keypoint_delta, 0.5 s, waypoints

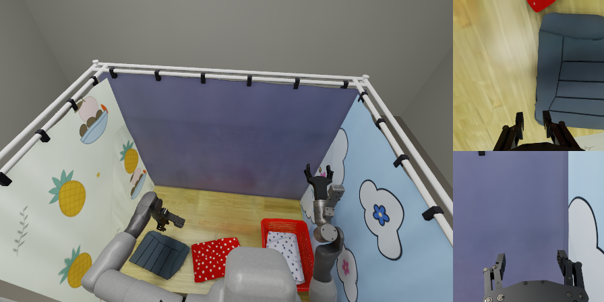R 385 697 569, 8 -31 95, 100 0 -8, 72. L -303 1139 515, 6 100 3, -28 5 -96, 28. Camera 1283, 1 73 68, 100 -2 0

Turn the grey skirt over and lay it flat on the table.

R500500500500500500500500500 L502576491480498491492502497
